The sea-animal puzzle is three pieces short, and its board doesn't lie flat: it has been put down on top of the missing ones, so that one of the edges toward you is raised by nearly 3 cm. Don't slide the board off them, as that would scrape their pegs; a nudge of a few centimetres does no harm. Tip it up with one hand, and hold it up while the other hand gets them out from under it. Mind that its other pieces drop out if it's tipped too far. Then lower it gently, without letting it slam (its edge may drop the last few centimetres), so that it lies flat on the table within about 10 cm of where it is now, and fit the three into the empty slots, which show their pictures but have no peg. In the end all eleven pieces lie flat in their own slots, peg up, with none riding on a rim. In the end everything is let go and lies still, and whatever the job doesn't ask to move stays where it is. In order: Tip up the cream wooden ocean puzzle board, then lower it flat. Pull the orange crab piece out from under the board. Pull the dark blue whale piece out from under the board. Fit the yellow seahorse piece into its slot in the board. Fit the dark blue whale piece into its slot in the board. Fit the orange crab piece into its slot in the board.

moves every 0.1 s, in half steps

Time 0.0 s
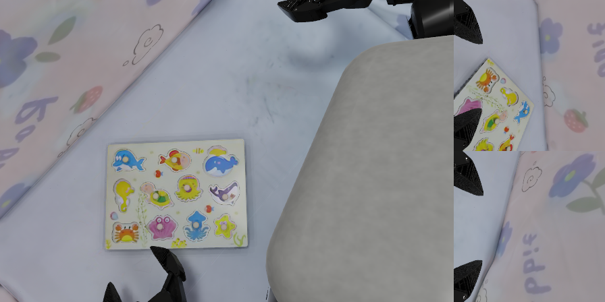C579 R524666360427561531541504591093e607653275 L453698237447560560575500566093e540623139

R497502497e501500501
R490506493499496501500e503498503
R483514483496492501500e507498504
R476522476493490501500e511496509
R467528466490486501500e514494512
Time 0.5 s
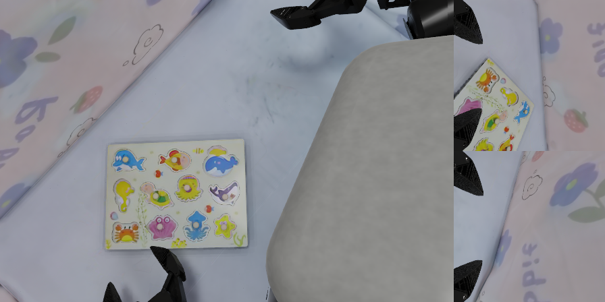C579 R520669356424560524535508593093e608652276 L453698237447560560575500566093e540623139

R462532456489484503500e517494514
R458536446484482504500e520492514
R458542437482480504500e521490516
R460542433482480504500e522490517
R464544423477482505500e525488517
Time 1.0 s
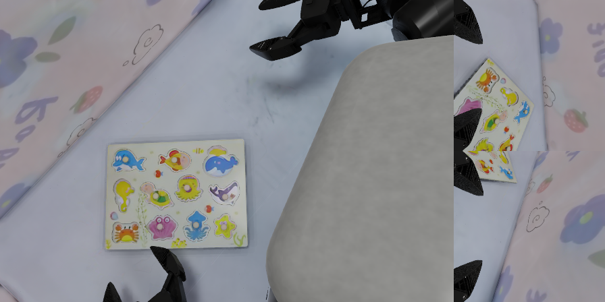C579 R508678340419558502519523595093e613650280 L453698237447560560575500566093e540623139

R467544415474482505500e527486519
R473544412470484504500e528484523
R479540409469486502500e527484524
R489538411467488501500e528482523
R494534411465490501500e528480523
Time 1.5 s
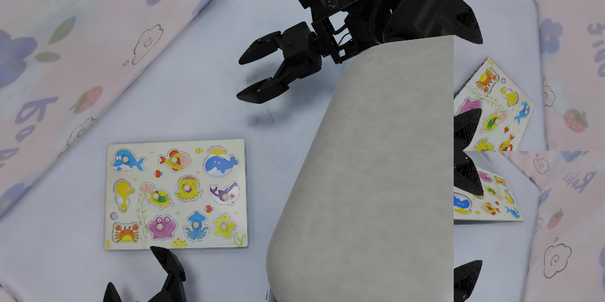C579 R502686317417551476505550587093e620646286 L453698237447560560575500566093e540623139

R503532417463494499500e527480522
R508532422460498497500e527480522
R514530428460502494500e525478523
R518528438462504492500e525478523
R522528445462506490500e522478523
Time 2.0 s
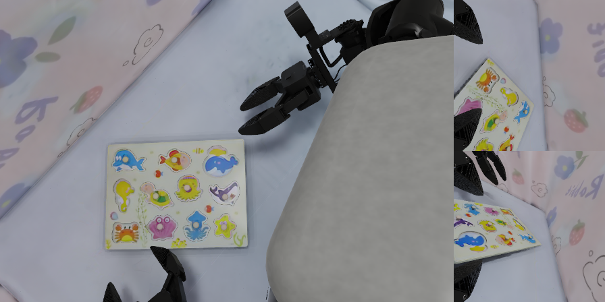C579 R503692299418541460507576564093e626641292 L453698237447560560575500566093e540623139

R525530454463508485500e519478523
R527530462465510484500e518480521
R527530471466510485500e517480520
R530530476469510483500e515480519
R530530482472512483500e514482517
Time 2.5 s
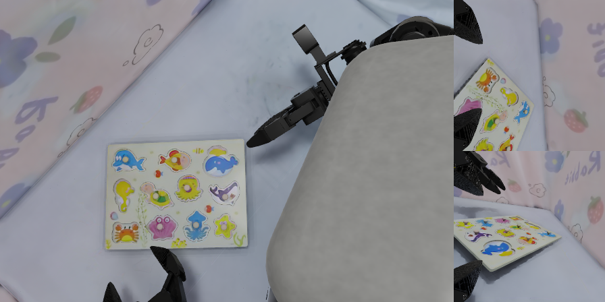C579 R509697291419539456523590537093e630636297 L453698237447560560575500566093e540623139

R528528489476512484500e514482514
R528530489479510484500e511484514
R524526493483508486500e507488513
R523522495485506487500e506490509
R517516497490506490500e504492507
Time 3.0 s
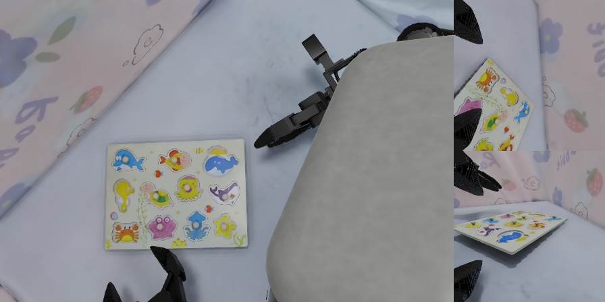C579 R514703290420541456536591520093e633633300 L453698237447560560575500566093e540623139

R510512499494504494500e504494504
R506506497e501498501
hold
hold
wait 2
R500502500499500499494 L506502497
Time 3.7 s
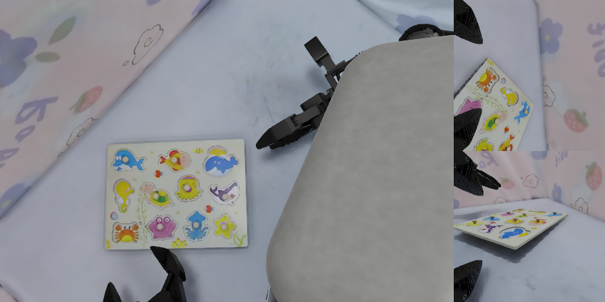C579 R515704289420541456537591517092e633632300 L453698237447559560575500566093e540623139

R499504501497500500494 L510504496
R496512499494500500481 L524514490501502501487e481476471
R494516497492502500484 L533518488503504503487e475470466
R492516497490502498472 L547526482501506501479
R490516498487502498479 L547524482501504501484
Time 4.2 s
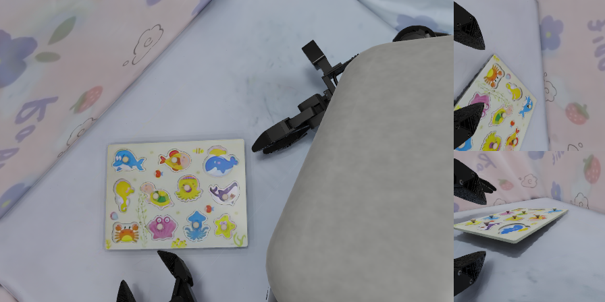C579 R515707289420539454538592511065e630635301 L459700234446556563576500565076e538618134

R489518500489502500470 L547526482503504500479e492476483
R489518497489504500479 L546526481503504500485e486480483
R485520493490502498477 L544526482501504501481
R482522490492502500486 L543524484501504501487
R473520490496502501491 L531518486501502501489
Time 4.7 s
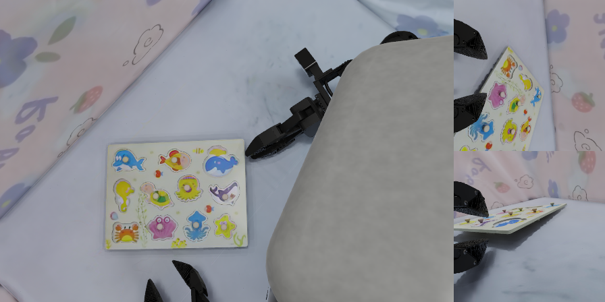C579 R511712288419535453539592502032e625640301 L469705231447553566578501562050e537614132

R471520484 L521514490500500500494
R468510484 L511506497e485498490
R469504485 L506502497e480498488
R476500490 L504502501
R485500493
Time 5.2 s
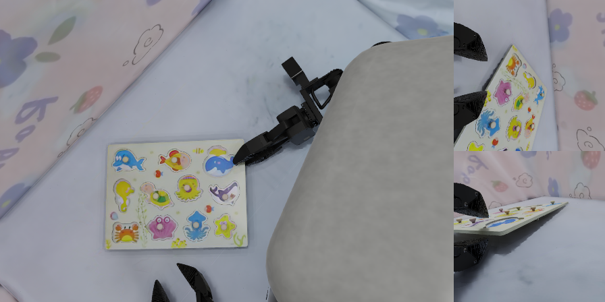C579 R505714285419535453539592502030e621643299 L471706230447553566578501562046e536614131

R494490497498500507490
R499482499498500516490
R503482500500500520483
R504482499500500520488
R501480499498500518488
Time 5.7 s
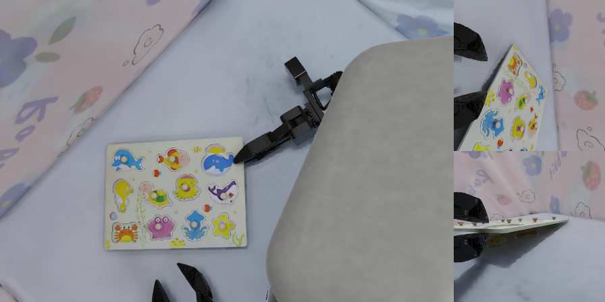C579 R505709285415522453524597501012e621643299 L471706230447553566578500562046e535614131

R499476499498500516493
R496470499500500503490
R493464498500500492494
R489456500500498486495 Le490498496
R487452498500498483495 Le490498496
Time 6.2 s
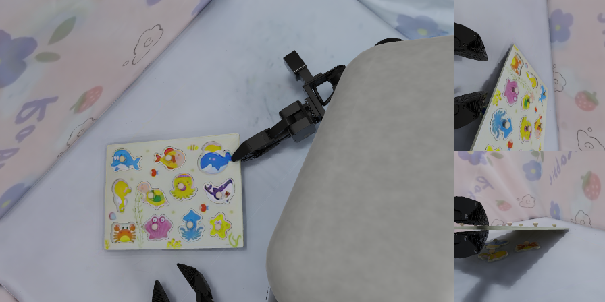C579 R503701285416525453528596500006e624641299 L471706230447553566578500562046e535614131

R484450498500500483495
R484450498500500483495
R482448498500500480495
R479448498500500480495
R476448498502500482495
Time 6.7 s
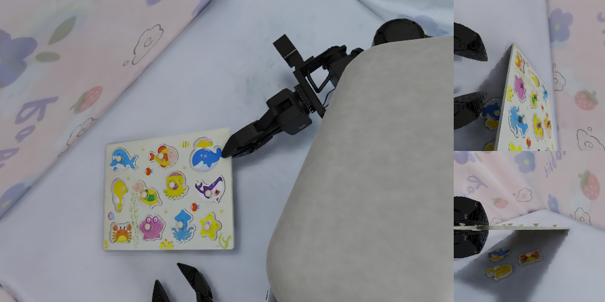C579 R498689284421540453546589500006e625640300 L471706230447553566578500562046e534614130

R473448498502498479495
R466446497502498479495
R463444497502498479495
R458442497500498477495
R452442496500498477495
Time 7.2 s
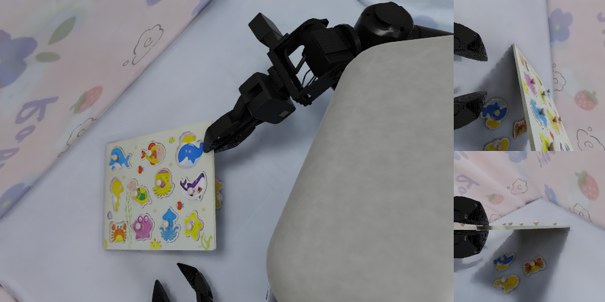C579 R490676285433557453565576501006e617643305 L471706230447553566578500562046e534614130

R451444495502498479495
R456452495502498482495
R465462495502498487495
R470468495500500492495
R473474495500500492495
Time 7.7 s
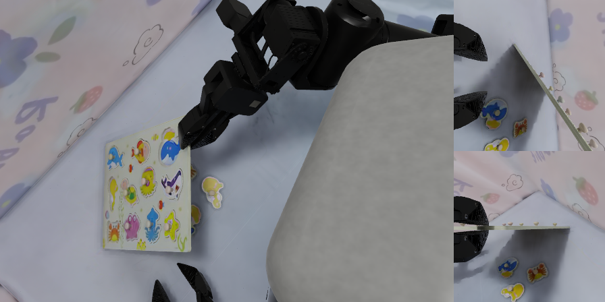C579 R481668284443567453576565501006e601648310 L471706230447553566578500562046e534614130

R476478495500498492495e461494535
R480480497e470486543
R487486498501498496495
R489488497
R492490497501500496495e484486529
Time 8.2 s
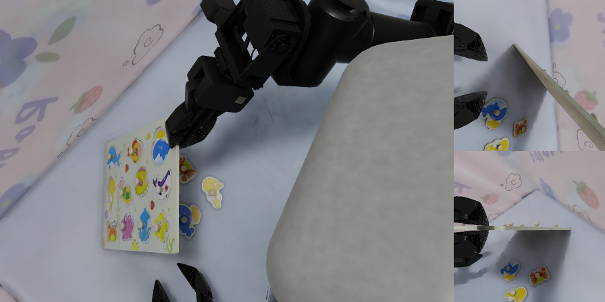C579 R477665284446570453579561501006e594647316 L471706230447553566578500562046e534614130

R490490498e484482538
R490490498501498496495
R490492498
R494494497e490490518
R497496497e497490517
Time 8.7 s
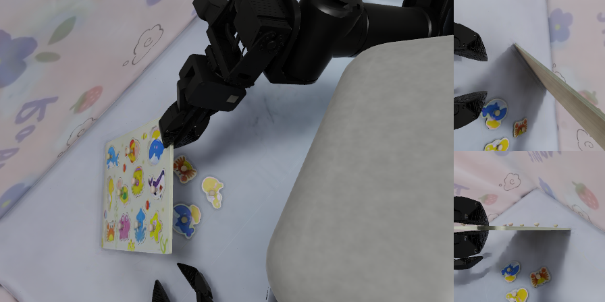C579 R476664284448572453581559501006e591645321 L471706230447553566578500562046e534614130

R499496499
hold
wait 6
L503502514
L507504530500498500500
L511506554503494500500
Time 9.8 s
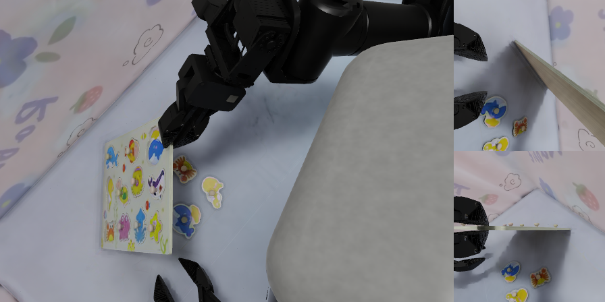C579 R476663284448572453581559502006e591644322 L472707234446553565577501563046e535617132

L513508568504492501500
L513510565503494500500
L513510565503494500500e494548531
L513508571501492501500e488552534
L520510578503494500500
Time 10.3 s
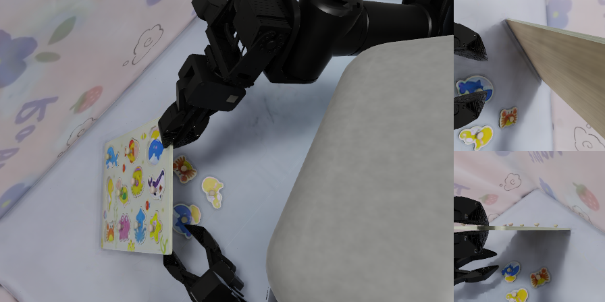C579 R476663284448572453581559502006e591644322 L475710250441551562573501568046e536629141

L513506551
L511508548503496500500e485536525
L510512560500494503500e480546536
L519510577501496501500
L513506551
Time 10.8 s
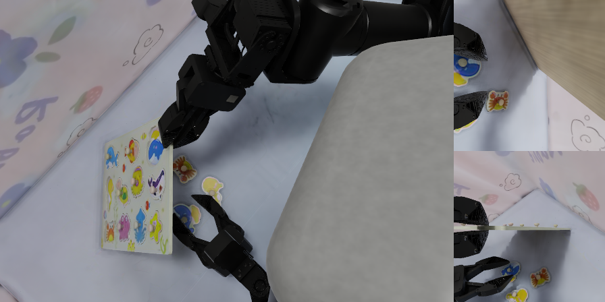C579 R476663284448572453581559502006e591644322 L478712264438550560570500572046e535639151

L509504541503496500500e478530527
L508508540e469532525
L511504548501500501500
L508504537
L507504530500496500500e477522522
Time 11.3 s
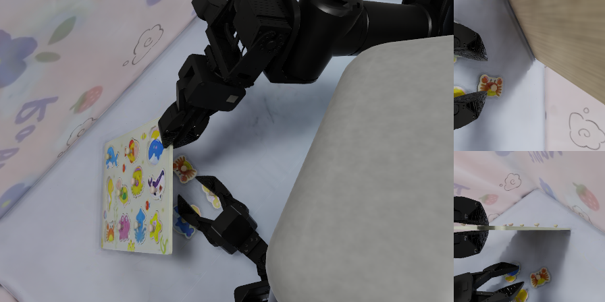C579 R476663284448572453581559502006e591644322 L479714273435549558567500574046e532644158

L504504521e466520514
L505500523
L505500517
L505504514
L504502516501498501500e473514512
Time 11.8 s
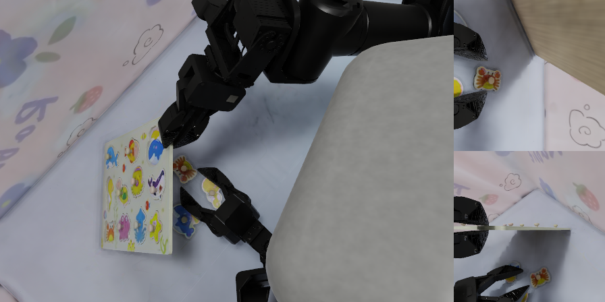C579 R476663284448572453581559502006e591644322 L480714277435549557566500575046e527648161

L503502514e466516511
L503500514
L504500507
hold
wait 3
L494506506500500500492
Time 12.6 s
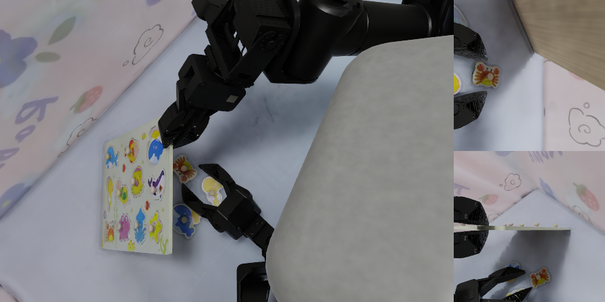C579 R476663284448572453581559502006e591644322 L481715279434549558566500575045e523650163

L489512511500500500492
L481520518501500499484
L476524521500498500488e466518525
L479520515500498500490e460516519
L487510513501502501495
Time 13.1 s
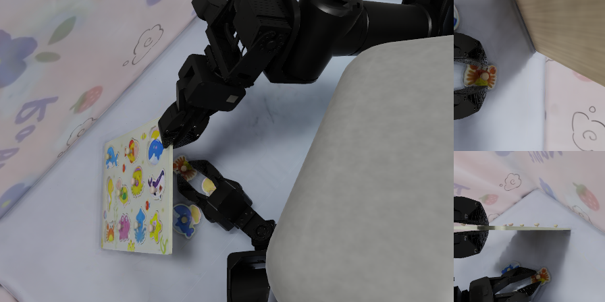C579 R476663284448572453581559502006e591644322 L476719283434549557565500576028e519653167

L497506503500502500472
L500502500499502499473
L501500501500500500482
L500500500500500500490
L500502500500500500490
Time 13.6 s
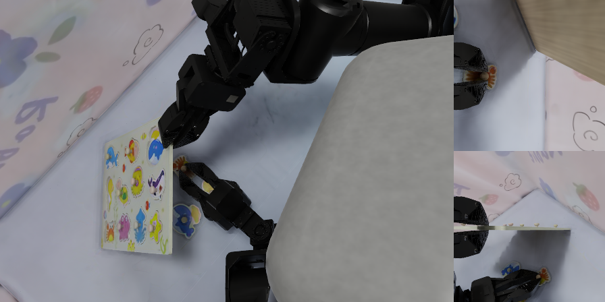C579 R476663284448572453581559502006e591644322 L476719283434549557565500576012e518653167

L500502500500500500490
L500494500
L500488500
L500474492e478496483
L503468480e475492471
L503470460
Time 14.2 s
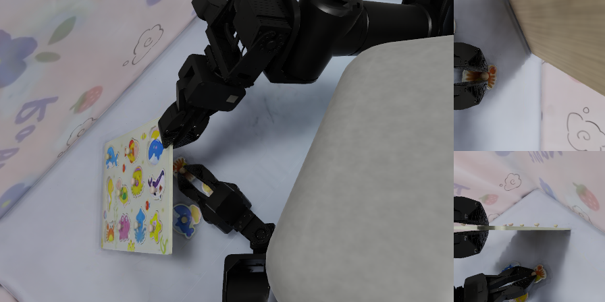C579 R476663284448572453581559502006e591644322 L476714280434548557565500576012e515652163

L504480438
L504494443
L501496449499502501490
L499496450
L499500453
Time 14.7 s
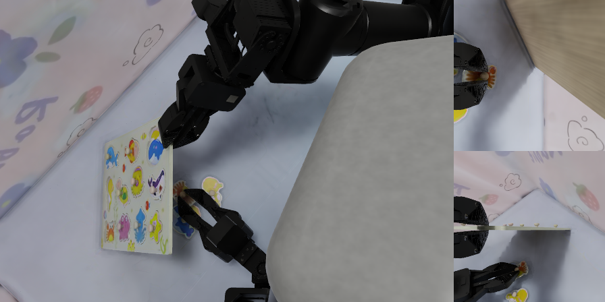C579 R476663284448572453581559502006e591644322 L477713267434548558566500575012e512646152

L501498463
L500498472
L500498477
L500498483
L500498483
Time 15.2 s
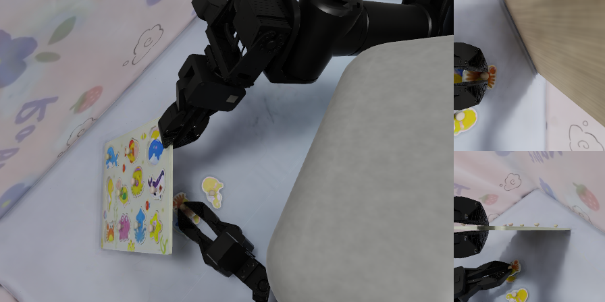C579 R476663284448572453581559502006e591644322 L477712261435548558566500575012e511643147

L499500484
L499500484
L500498483
L500498486
L499500493
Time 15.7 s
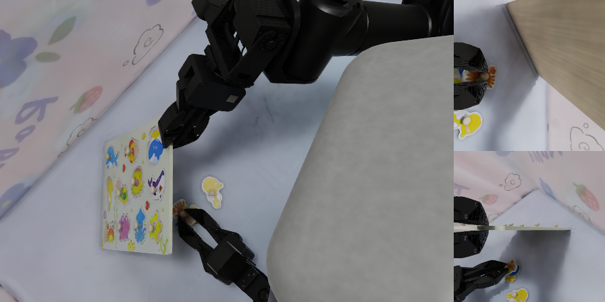C579 R476663284448572453581559502006e591644322 L477712258435548558567500575012e511641145

hold
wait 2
L497500500e501498499
L493500504501502499490e503498497
L484500507504506499490e507496496
L476500507506508500490e511494495
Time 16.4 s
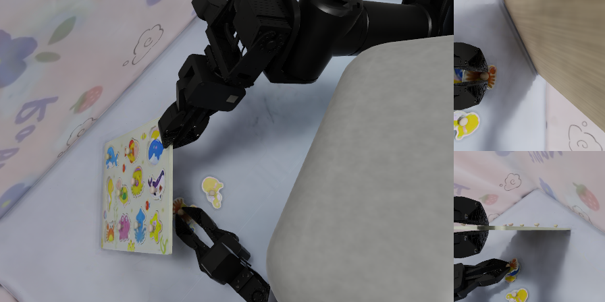C579 R476663284448572453581559502006e591644322 L475712260437548562569498572012e512640144

L469500505506510503490e514494495
L463502502507512504490e516492493
L459502495507512504490e517490492
L458504485504514504490e521488490
L459504478504518504490e523486489
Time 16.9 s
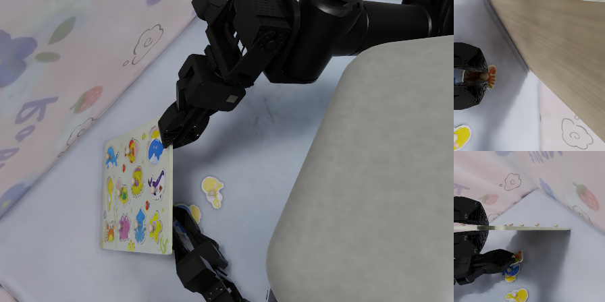C579 R476663284448572453581559502006e591644322 L467712260446542573579495561012e516638142

L458506468501518504490e521484488
L461510457499518504490e521482488
L468508450497520506490e523482486
L474510439496520504490e523480486
L478512432493520501490e523480486
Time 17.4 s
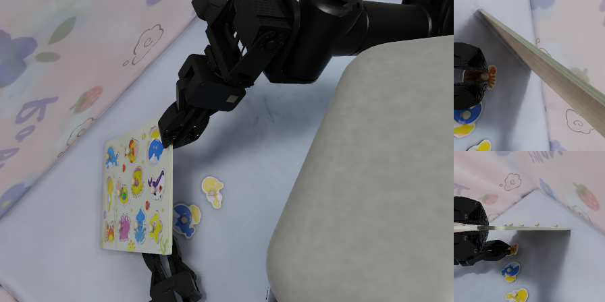C579 R476663284448572453581559502006e591644322 L461714250461541583590497543012e521634139

L484512429490520501490e521480488
L488510428490518501490e520480489
L494510428492516500490e517482489
L497510433492514500490e514484492
L498508443492512500490e513486493
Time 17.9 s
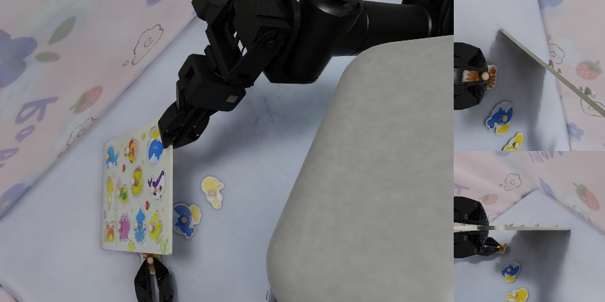C579 R476663284448572453581559502006e591644322 L461716234476547585596499527012e525629136

L499504456494508500490e510490496
L499502473e507492496
L502504487e504496499
L501502496
hold
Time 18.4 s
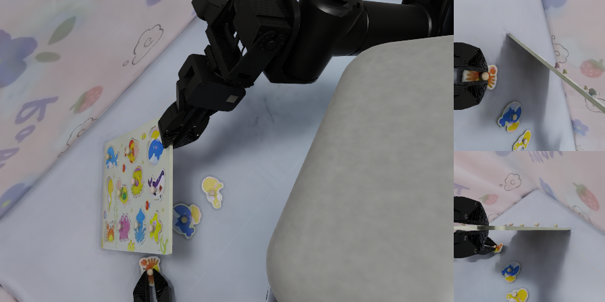C579 R476663284448572453581559502006e591644322 L461716229478548585597500525012e526628136

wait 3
L500508500
L500516500
L500514503
L501512504
L501508504
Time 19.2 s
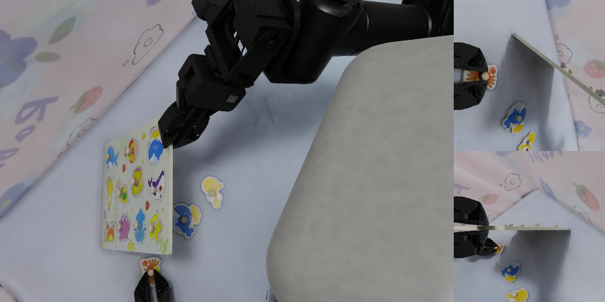C579 R476663284448572453581559502006e591644322 L461719229478549585597500525012e526629137

L501504504
L501502504500502500516
L500500503500502500515
L500500503500500500513
L500500503500500500505
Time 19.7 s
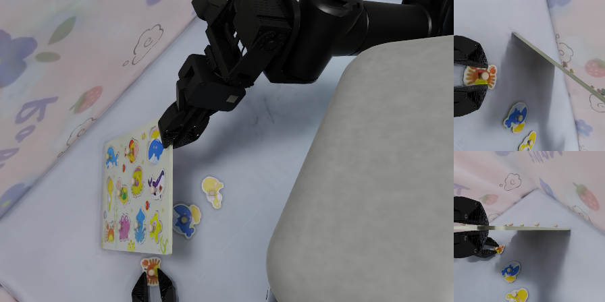C579 R476663284448572453581559502006e591644322 L461720229478549585597500525025e525630137

hold
hold
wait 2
L500492500
L500486497
L506478500500502500500
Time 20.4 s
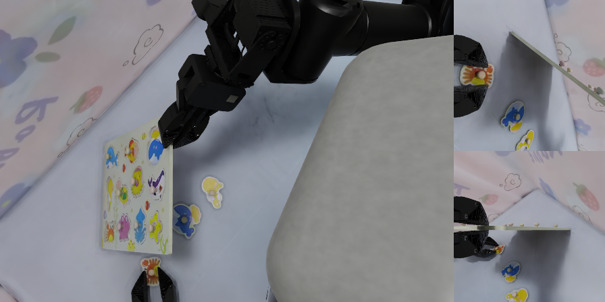C579 R476663284448572453581559502006e591644322 L461718230479549585597500524025e525629136

L511472506497506500500
L526478530497514500509
L539486549496520501509
L537492547497518500507
L532492547499516499510
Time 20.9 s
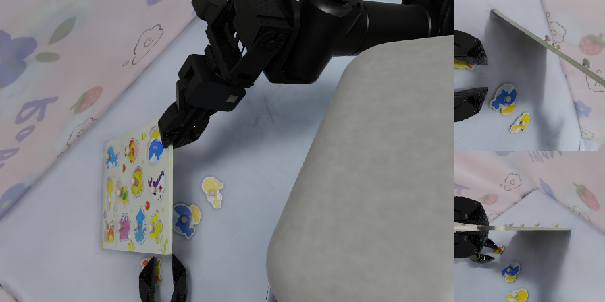C579 R476663284448572453581559502006e591644322 L468714238489552585599500512034e523628135

L530498543496514499509
L529496541497514500506
L524496533500512500500
L518498524500508500500
L512498519499506499500
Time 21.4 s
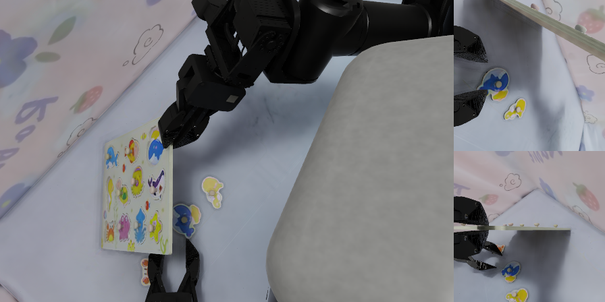C579 R476663284448572453581559502006e591644322 L474714246497554584600500503041e520630136

L512498516499506499500
L508498514
L510500513500506500500
L510498513
L510498513500504500500
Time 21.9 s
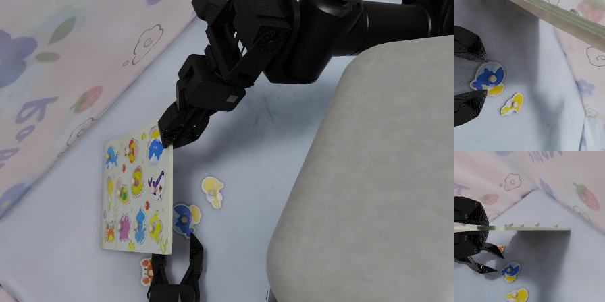C579 R476663284448572453581559502006e591644322 L476714249501554584600500499041e519631136

L508500511500504500500
L504500507
hold
hold
hold
L500506506
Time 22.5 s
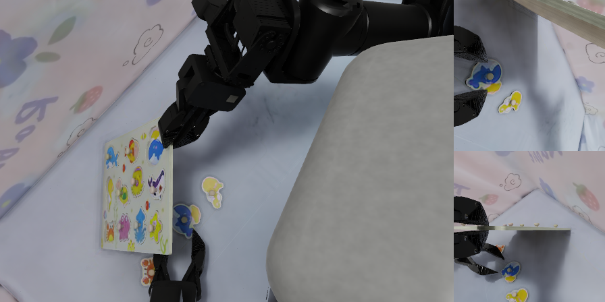C579 R476663284448572453581559502006e591644322 L477714250502554584600500497041e518632137

L501514513
L502522523500500500487
L501528530500500500487
L500520523500500500488
L500512514500498500494
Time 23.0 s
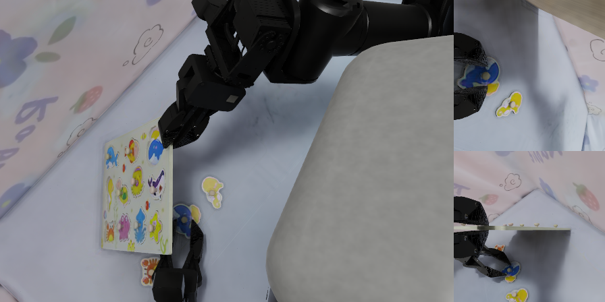C579 R476663284448572453581559502006e591644322 L478719255502554584600501497028e517636141

L500506506500498500471
L500504503501500499473
L499502501500500500482
L499502499499498499490
L500502497499498499490
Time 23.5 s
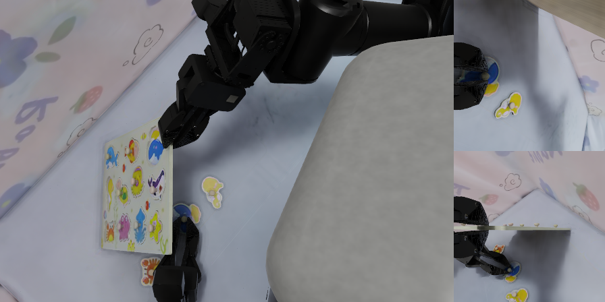C579 R476663284448572453581559502006e591644322 L477720256502554584600500497012e517637141

L500500497500500500490
L501494499
L499488499
L497474497500496500490
L497466494500494500490
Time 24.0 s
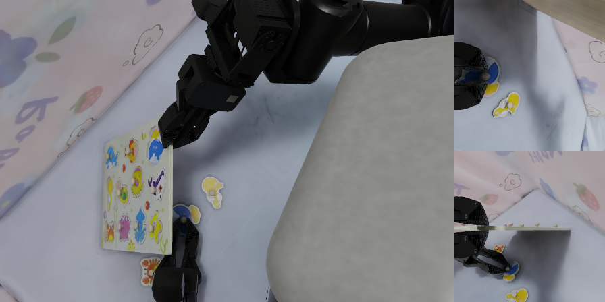C579 R476663284448572453581559502006e591644322 L477717255501555584600500498012e519635140

L500472486500484500490
L499480476500474500490
L505492465501468499490
L501498460501462499490
L502502456499460499490
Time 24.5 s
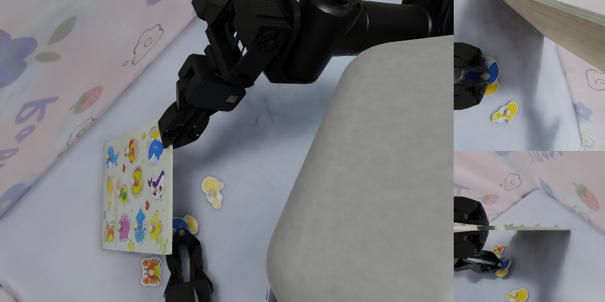C579 R476663284448572453581559502006e591644322 L477714248479554581597500525012e532628139

L502498459499462499490e544464494
L503498460501462499490e528466489
L509498463501464499490
L511504459500464497490
L506502460500462497490e524478502
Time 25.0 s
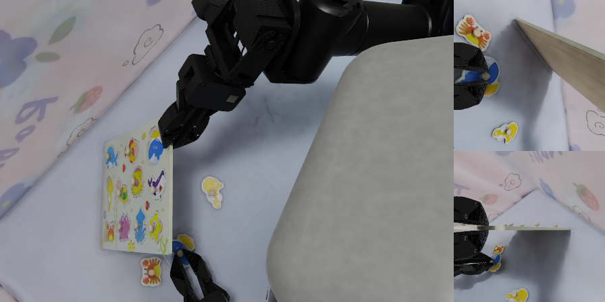C579 R476663284448572453581559502006e591644322 L476713237452554569582500557012e544621140

L505504459499462499490e511482497
L510502465501466499490
L509502463501462499490
L506504460500460497490e518494510
L506508466500468497490e496502499
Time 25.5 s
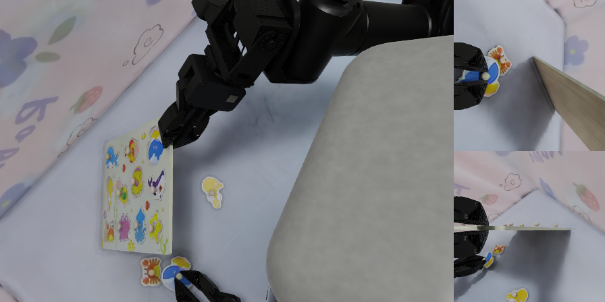C579 R476663284448572453581559502006e591644322 L476714226431555548557500582012e549618142

L509510478501480499490
L504508487500488500490
L502512490500492500490e473514487
L499512493e455518477
L501512499
